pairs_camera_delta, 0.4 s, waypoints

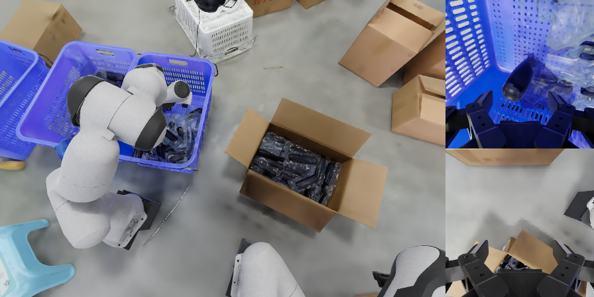R 474 350 563, 2 34 94, -99 12 -2, 85. L -303 -274 1105, -43 -11 90, -16 99 5, 73. Camera 1134, 0 -33 -94

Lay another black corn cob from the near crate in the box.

R: position x=+0 y=+0 z=+0 rotation rx=+0.1 ry=+0.0 rz=+0.0 | L: position x=-5 y=+5 z=+22 rotation rx=-11.7 ry=-10.1 rz=+31.9 grip=-1
